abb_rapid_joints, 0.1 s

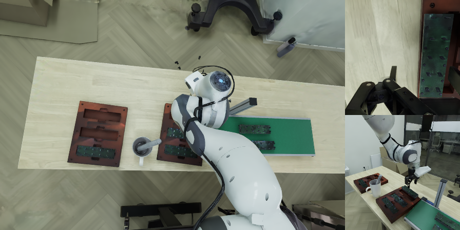R joints -2 46 -3 -94 3 144 -86, 696 -54 100, 6 -1 -100, -98 17 -6, 76. Camera 454 204 1004, 20 -18 -96, -3 -98 18
MoveAbsJ [-2.1,46.3,-2.6,-93.9,2.8,144.2,-86.3], vmax, fine, tool0;
g_MoveTo 75.7;

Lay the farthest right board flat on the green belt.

MoveAbsJ [-2.2,46.1,-2.6,-94.2,2.9,144.1,-86.3], vmax, fine, tool0;
g_MoveTo 75.8;
